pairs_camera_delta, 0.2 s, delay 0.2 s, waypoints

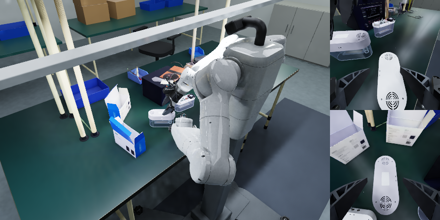R -3 -4 1238, -59 65 49, -1 -61 79, 90. L 101 111 1185, 8 10 99, 99 7 -8, 89. Camera 867, 0 -79 -61

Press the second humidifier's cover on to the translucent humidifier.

R: position x=+0 y=+0 z=+0 rotation rx=+0.1 ry=+0.1 rz=+0.0 grip=+1 | L: position x=-110 y=+7 z=+8 rotation rx=+20.3 ry=+6.1 rz=+0.8 grip=+1
